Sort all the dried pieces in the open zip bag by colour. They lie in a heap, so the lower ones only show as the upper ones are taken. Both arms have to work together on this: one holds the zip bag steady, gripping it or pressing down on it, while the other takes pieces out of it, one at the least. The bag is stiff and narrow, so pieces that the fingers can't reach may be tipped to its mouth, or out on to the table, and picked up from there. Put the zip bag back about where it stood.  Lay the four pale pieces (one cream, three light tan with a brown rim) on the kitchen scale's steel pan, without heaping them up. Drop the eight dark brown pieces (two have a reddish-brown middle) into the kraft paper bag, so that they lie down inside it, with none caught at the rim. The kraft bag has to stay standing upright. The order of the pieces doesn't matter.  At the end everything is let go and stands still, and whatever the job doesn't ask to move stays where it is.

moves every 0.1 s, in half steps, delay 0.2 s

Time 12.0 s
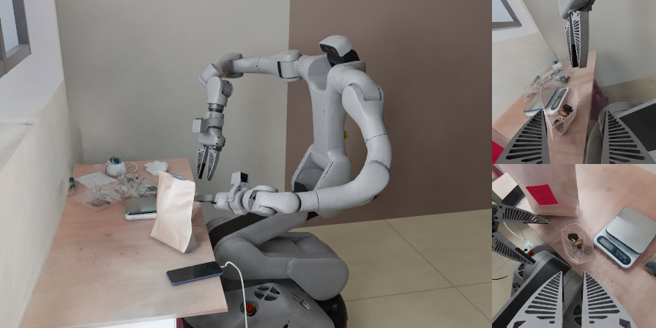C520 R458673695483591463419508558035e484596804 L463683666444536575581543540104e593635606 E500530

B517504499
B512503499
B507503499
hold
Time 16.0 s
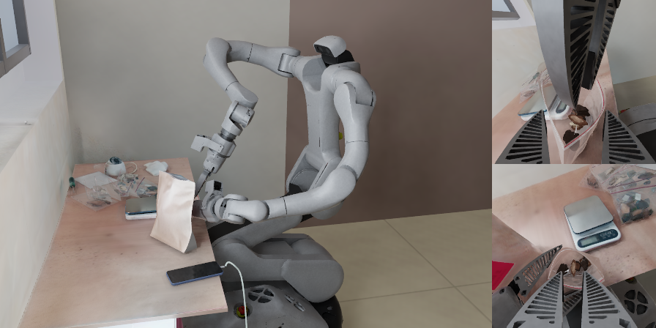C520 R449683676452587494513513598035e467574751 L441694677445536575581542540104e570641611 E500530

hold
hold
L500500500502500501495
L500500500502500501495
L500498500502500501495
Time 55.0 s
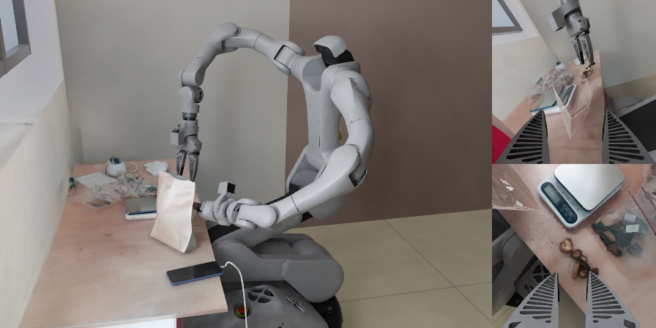C520 R436691734492599488412499548052e479564801 L454686662446532578580546537102e567614592 E500530

R493512467505480498500 L540470468
R492510471505482498500e479510460 L534474472
R495510474503484497500e484512468 L528478477
R500512489503490497500 L519482484
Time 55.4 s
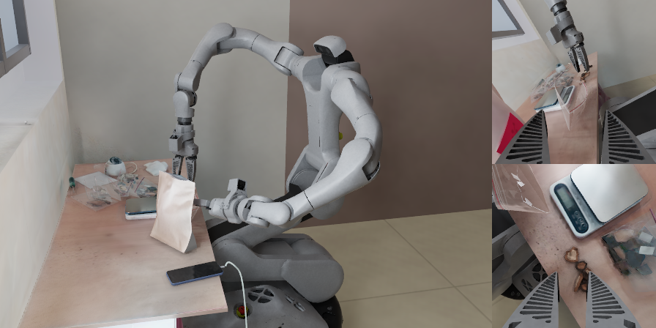C520 R435694727495599490406499534052e474564792 L462681654446532578580546537102e574608588 E500530

R500506496 L515484489
L514484491
L512486492
L509488493
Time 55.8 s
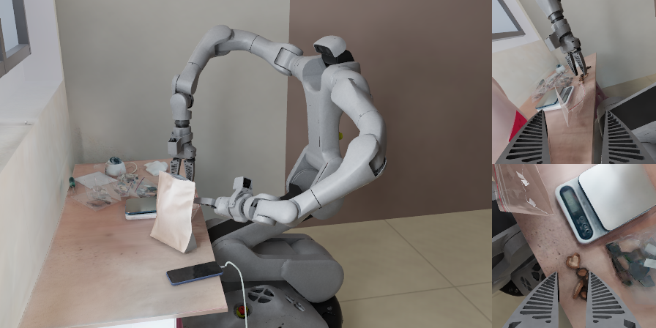C520 R434695725497600492404500529052e472565788 L466678651446532578581546537102e577605587 E500530

L509486493
L509486493
L509488493e517498500
L506490496e517500500
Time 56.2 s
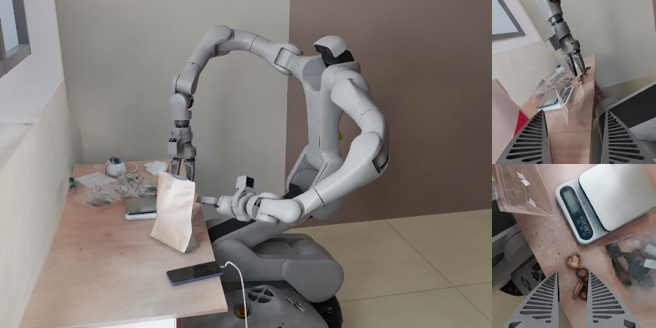C520 R434695725497600492404500529052e472565788 L468677650446532578581546537102e579603587 E500530

L510502502
L504500501
L498496499
L497496501
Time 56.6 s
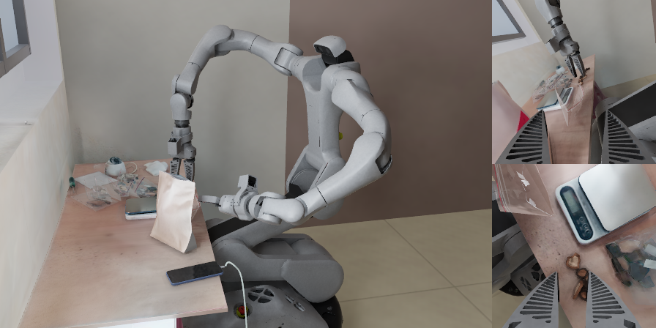C520 R434695725497600492404500528052e472565788 L469676649446532578580547537102e581603587 E500530

L497496501
hold
hold
hold
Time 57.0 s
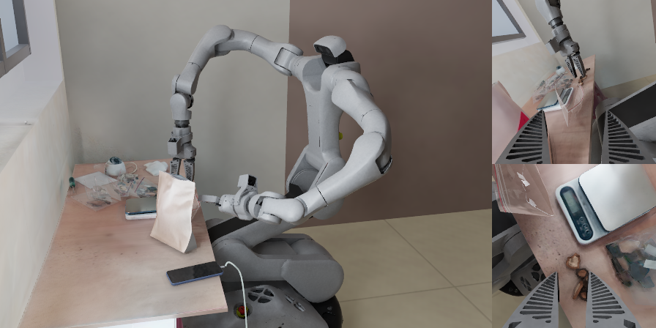C520 R434695725497600492404500528052e472565788 L469675649446532578580547537102e581603587 E500530

hold
R500504496500500500493
R499506491500500500493
R498508489
R498510489
R497510490
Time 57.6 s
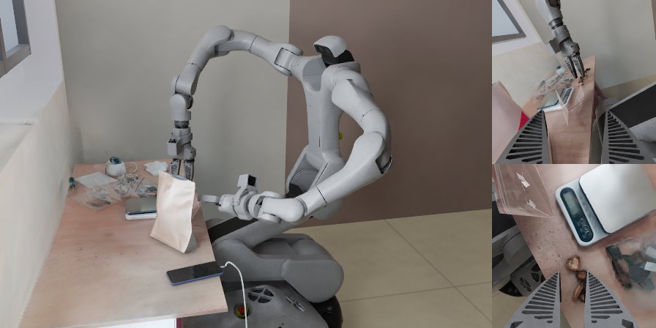C520 R434696724497600492404499528045e471566787 L469675649446532578580546537102e581603587 E500530

R499510491
R500508489
R498510489
R497508490
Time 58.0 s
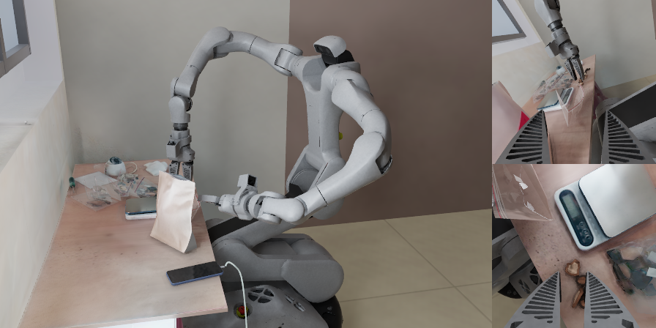C520 R433697722497600492404499528045e470567785 L469675649446532578580546537102e581603587 E500530

R501510492
R501510492
R500512494
R500514494
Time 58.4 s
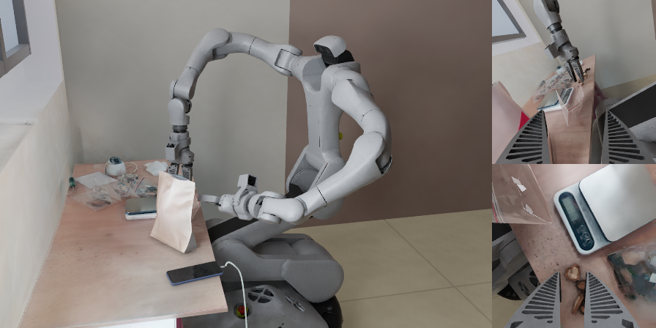C520 R432699720497600492404499528045e470568783 L469675649446532578580546537102e581603587 E500530

R500512494
R501512498
R502512501
R503510503
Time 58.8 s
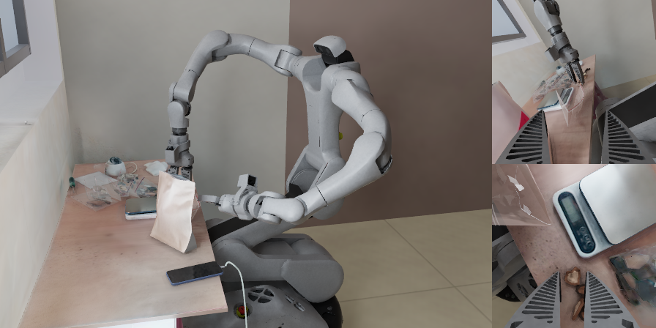C520 R432701719497600492404499528045e469569781 L469675649446532578580546537102e581603587 E500530

R501508503
R501506503
R500506504
R499506504
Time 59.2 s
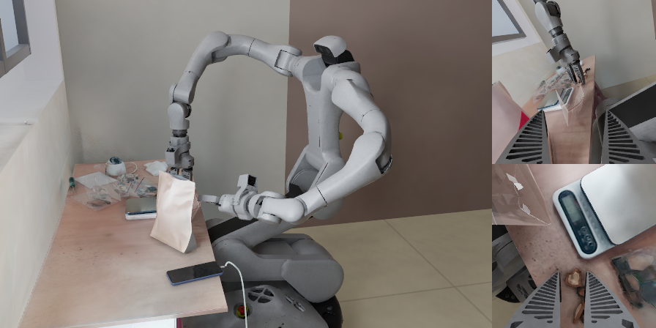C520 R432703719497600491404500528045e469570781 L469675649446532578580546537102e581603587 E500530

R499506504
R500506504
R500504504
R500506504
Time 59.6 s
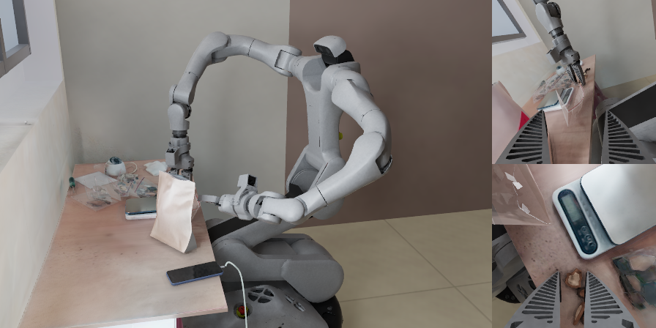C520 R433703718497600491404500528045e469571781 L469675649446532578580546537102e581603587 E500530

R500506504
R499506504
R499506504
R500500500
hold
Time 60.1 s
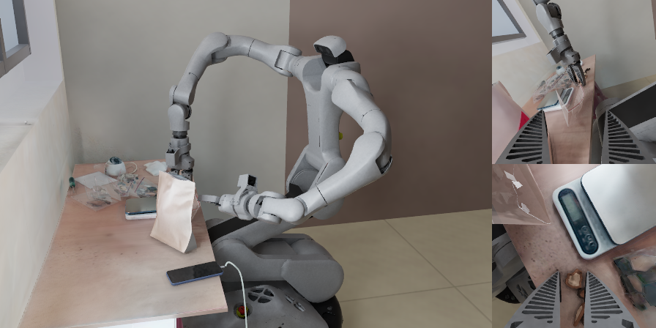C520 R433704718497600491404500528045e469571781 L469675649446532578580546537103e581603587 E500530

R499500502
R501498503
R501496503
R503494503
R503496503
R502498505
R499498508501502498495
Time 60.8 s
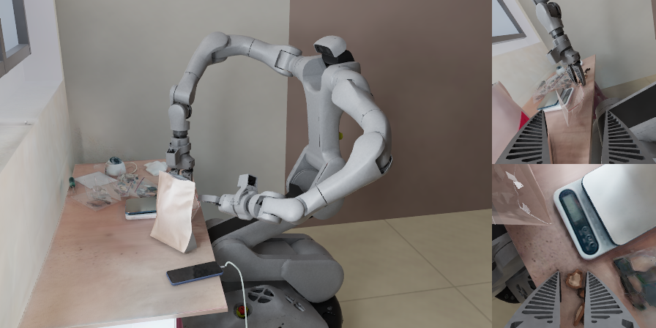C520 R433704718497600491404499528045e469571781 L469675649446532578580546537103e581603587 E500530

R498496510501504498495
R498496512502502501495
R498498510502502501495
R502500507501502498495
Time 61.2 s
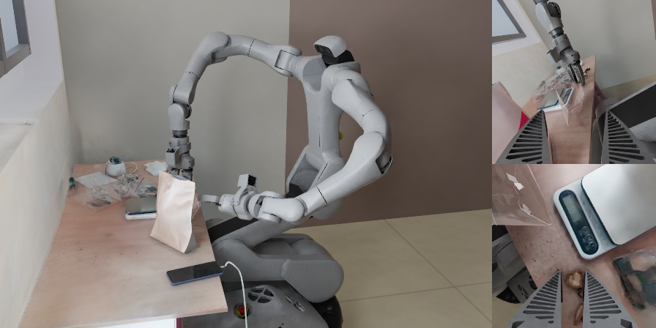C520 R433703718497600491404500528039e469571781 L469675649446532578580546537103e581603587 E500530

R502502507501502498495
R503502510502502501495
R503502510502502501495
R504500506501500498495
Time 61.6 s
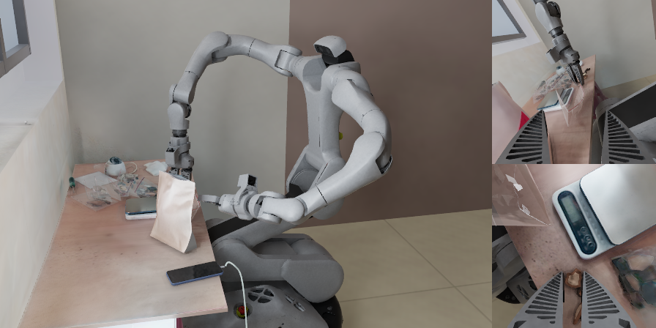C520 R432703718497600491404500529031e469571781 L469675649446532578580546537103e581603587 E500530

R500500504501500498495
R496500505502500501495
R499502504502500501495
R499502502500500500495
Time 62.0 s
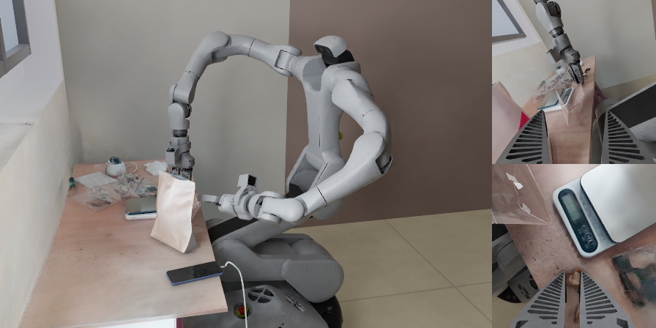C520 R433703719498600491404500529024e469570782 L469675649446532578580546537103e581603587 E500530

R500502500500500500495
R500500500500500500494
R500500500500500500495
R502500501500500500495
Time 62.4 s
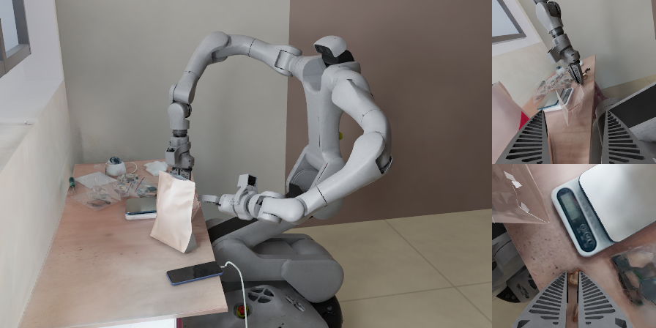C520 R433703719497600492404500529017e469570781 L469675649446532578580546537103e581603587 E500530

R502500501500500500495
R500502500500500500495
R498502499500500500495
R500500500500500500495
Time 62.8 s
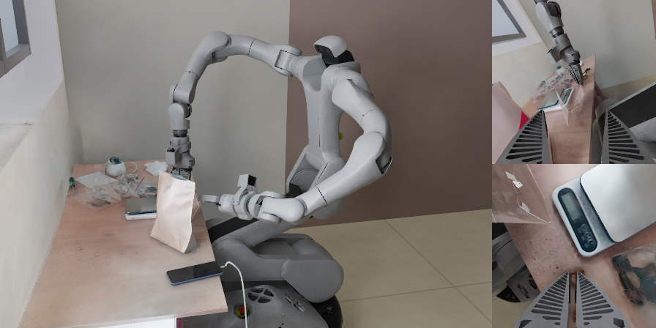C520 R433703719497600492404500529008e469570782 L469675649446532578580546537103e581603587 E500530

hold
hold
hold
R500502500500500500507
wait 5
R500476500500498500540
R499454502500494500540
R495458507500480500540
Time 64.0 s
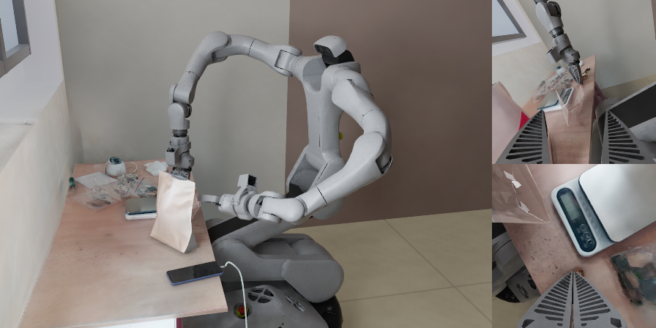C520 R433702719497600492404500529007e469570782 L469675649446532578580546537103e581603587 E500530

R494474510500470500522
R495484507498466499512
R494486504497466501500
R496488505497466501500
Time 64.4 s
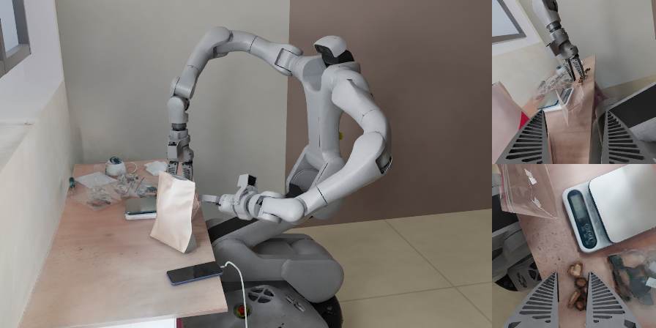C520 R432697722499600492401500514055e470565783 L469675649446532578580546537103e581603587 E500530

R496488505498466499500
R496492500498480499500e503502510
R496492500497478501500e502502511
R496492505500470500500
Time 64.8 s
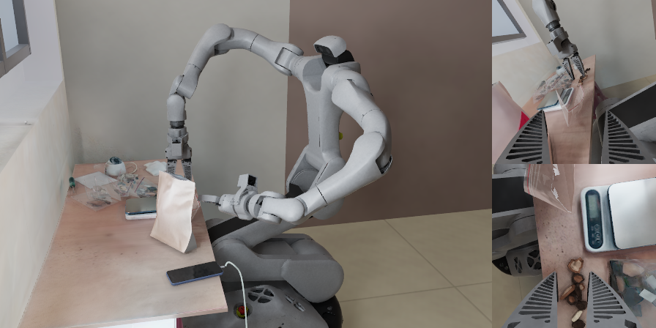C520 R432695724501600492400500491056e472563785 L469675649446532578580546537103e581603587 E500530

R501494503500480500500
R495492496498494499500
R497496497
R496498500
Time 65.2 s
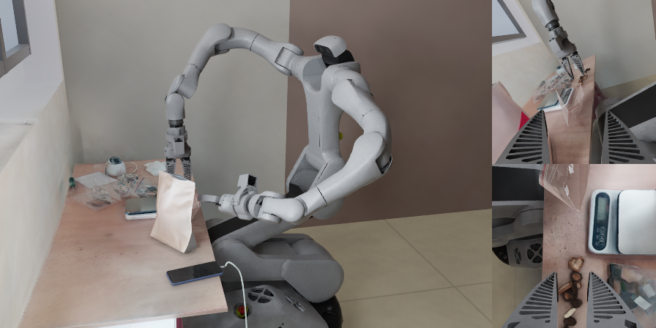C520 R432695725502600492403500478056e472563787 L469675649446532578580546537103e581603587 E500530

hold
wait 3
R500504496500500500493
R499508491500500500493
R499510487
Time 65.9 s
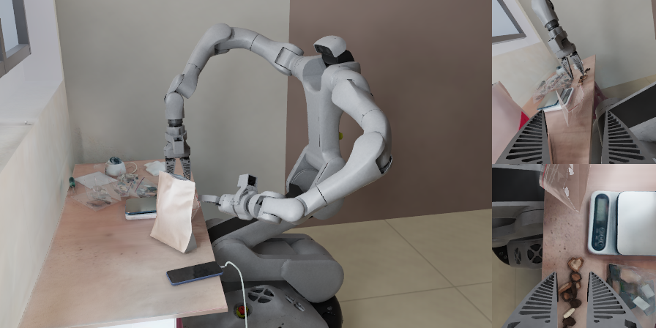C520 R431694725502600491403500477055e472563787 L469675649446532578580546537103e581603587 E500530

R499510485
R500510483
R500510483
R500510483
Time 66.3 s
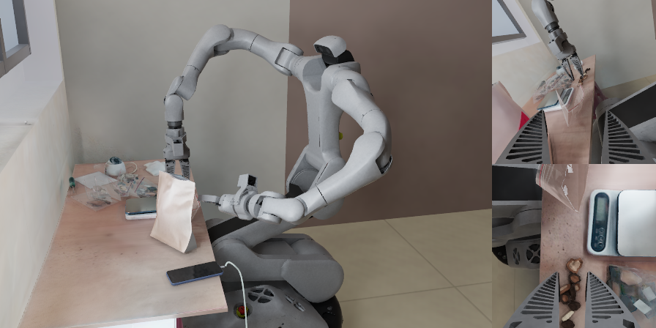C520 R431696724502600492403500477049e471564785 L469675649446532578580546537103e581603587 E500530

R502510484
R502510484
R502512484
R504512484
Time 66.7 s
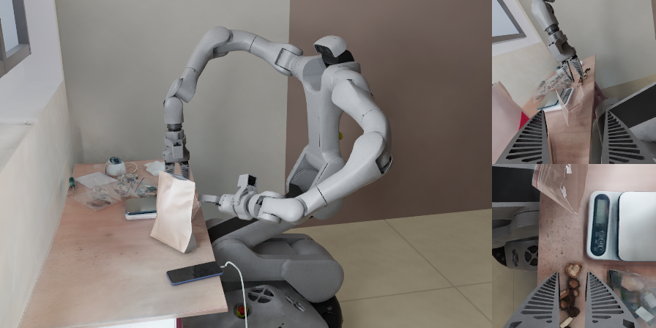C520 R431698722502600492403500477049e471565784 L469675649446532578580546537103e581603587 E500530

R503512486
R502510490
R501510492
R502508494
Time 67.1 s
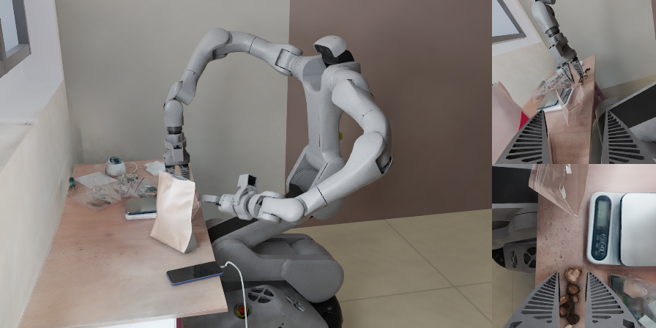C520 R431700720502600491403500477049e470567782 L469675649446532578580546537103e581603587 E500530

R502506494
R502504494
R500504494
R500506494
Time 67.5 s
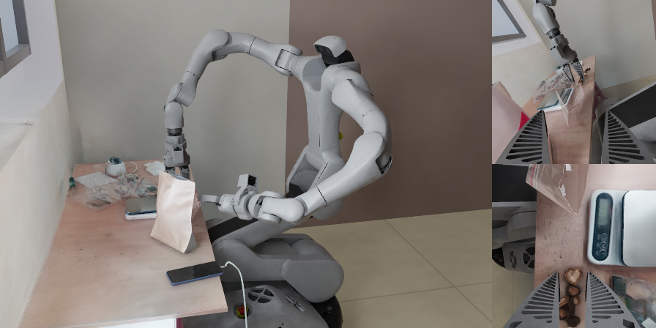C520 R431702721502600492403500477049e470568782 L469675649446532578580546537103e581603587 E500530

R500506494
R500504494
R500504494
R500504494
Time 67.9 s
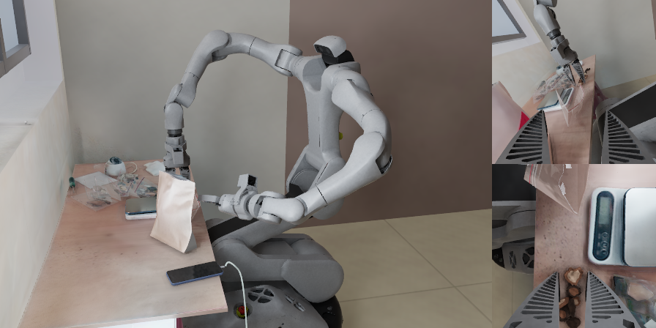C520 R431703721502600492403500477049e469568782 L469675649446532578580546537103e581603587 E500530

R500506494
R500504494
R500502494
R499500491
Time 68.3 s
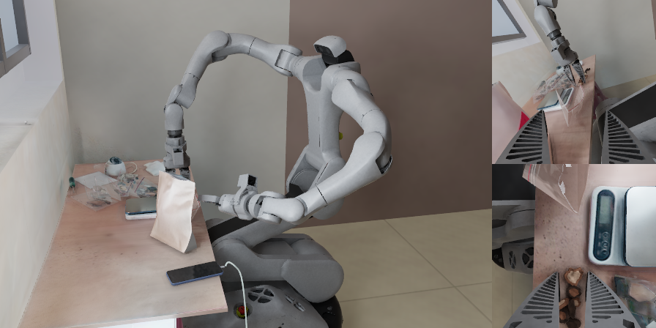C520 R431704721502600492403500477049e469569782 L469675649446532578580546537103e581603587 E500530

R499500491
R500500500
hold
R500498500
hold
R500500496502500501495
R500500494501498503495
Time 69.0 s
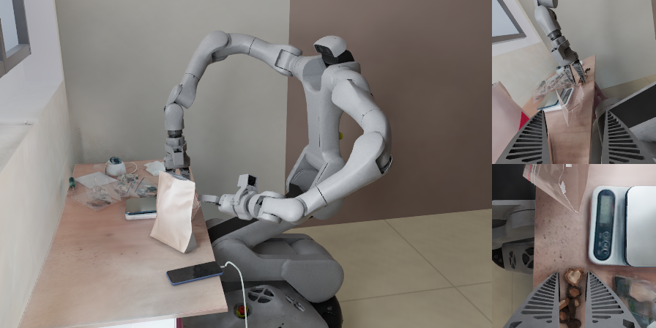C520 R431704721502600491403500477049e469569782 L469675649446532578580546537103e581603587 E500530

R500500496501500503495
R501500496500500500495
R501498496500500500495
R501498496500500500495
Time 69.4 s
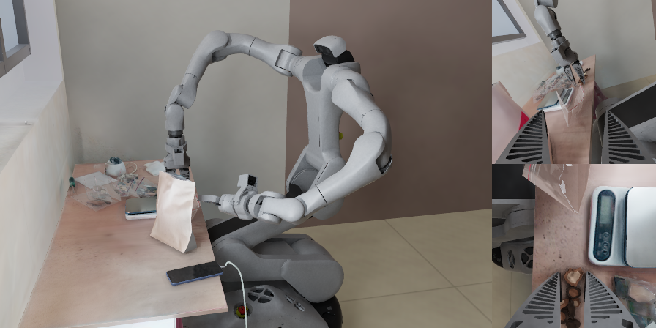C520 R431704721501600492403499477042e469569782 L469675649446532578580546537103e581603587 E500530

R501500496500500500495
R500500496500500500495
R500498496500500500495
R501500498500500500495
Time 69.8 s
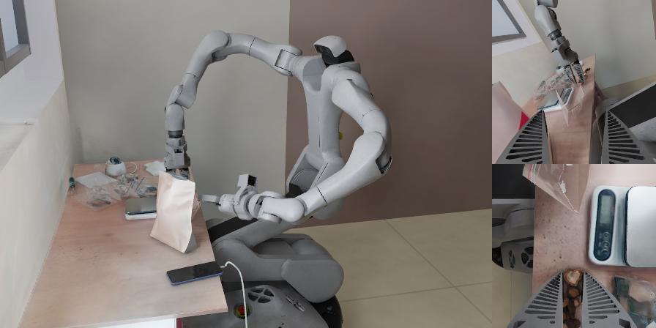C520 R431704721501600492403499477033e469569782 L469675649446532578580546537103e581603587 E500530

R500500500500500500495
R500500500500500500495
R501470498496504500507
R501440498494506500500
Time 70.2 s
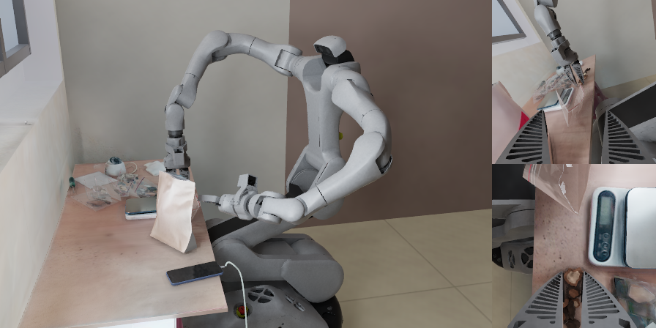C520 R431704720501600492403499477032e470568782 L469675649446532578580546537103e581603587 E500530

R478414485487512499500
R463406473481518499500
R448436456478518500500
R442472450481516499500
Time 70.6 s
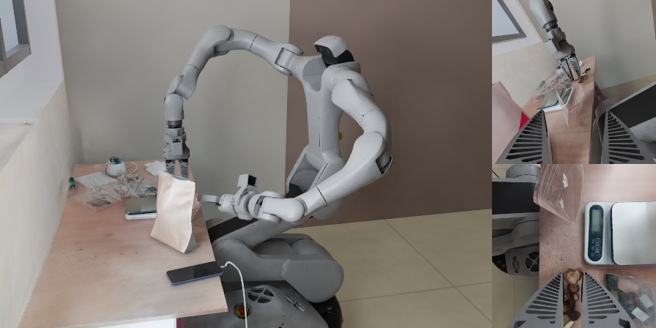C520 R430692718502599486402499482032e471564785 L469675649446532578580546537103e581603587 E500530

R445496449484516498500e489542489
R467502468490510498500e492536493
R471510476491510496500
R455506466488512498500
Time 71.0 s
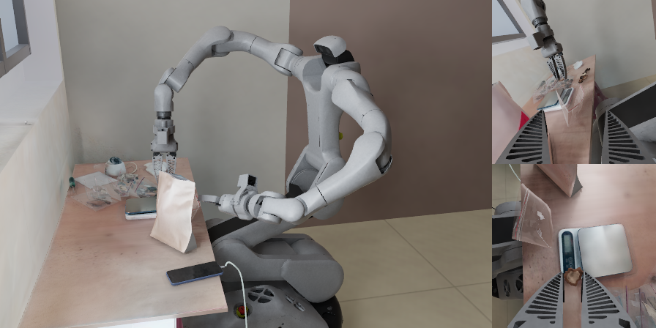C520 R419685707499596473400497493032e471567786 L469675649446532578580546537103e581603587 E500530

R448504450484514498500
R468506466488510498500
R468508466490510498500
R458504454485512499500
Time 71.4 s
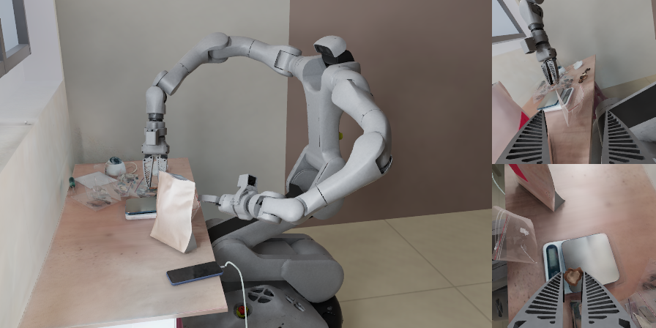C520 R410685700497594465400498503032e469573782 L469675649446532578580546537103e581603587 E500530

R451504449485512499500
R467508468490508498500
R479516471492506499500e496536481
R482522469494504500500
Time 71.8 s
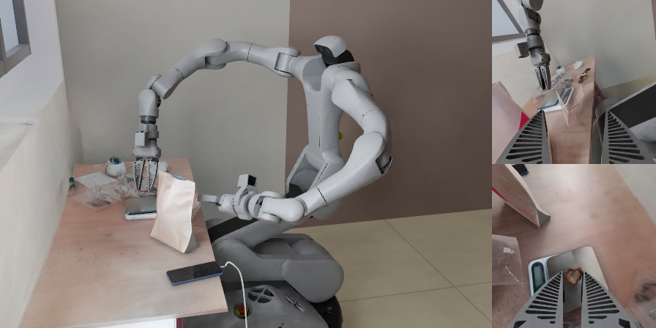C520 R402685692495590457401499511032e468579778 L469675649446532578580546537103e581603587 E500530

R485530479496504499500
R489524485
R495520485
R499518487498500499500
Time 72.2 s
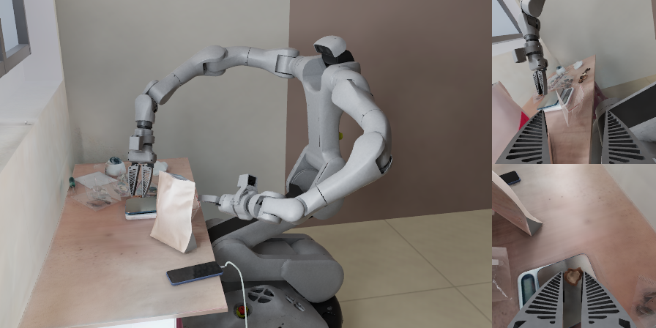C520 R398688687493588454401500515032e467585774 L469675649446532578580546537103e581603587 E500530

R502516488
R501514492
R497514490
R497514490
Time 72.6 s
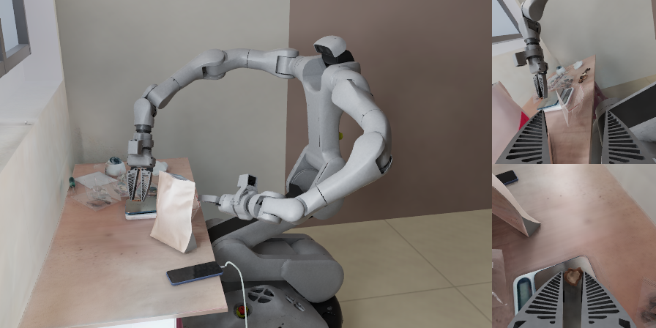C520 R397691685494588453401501515032e467588771 L469675649446532578580546537103e581603587 E500530

R500514489
R502508494
R501504496
hold
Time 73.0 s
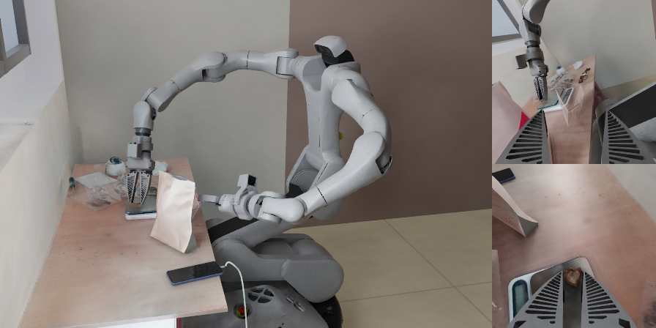C520 R397693684493588453401501515032e467589769 L469675649446532578580546537103e581603587 E500530

hold
R503500497
R501500496
hold
hold
